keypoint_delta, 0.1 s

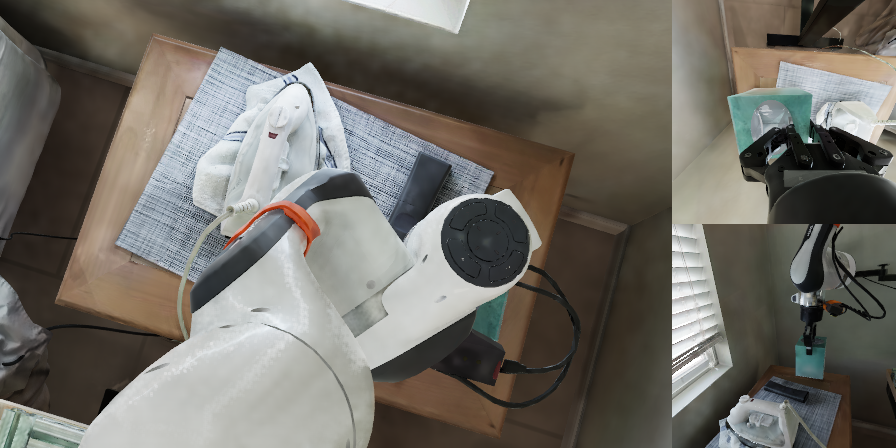R 93 932 105, -5 100 4, -96 -6 25, 26. Camera 1142, 0 98 17, 100 0 0

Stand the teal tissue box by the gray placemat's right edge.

R525561508511497491519503487
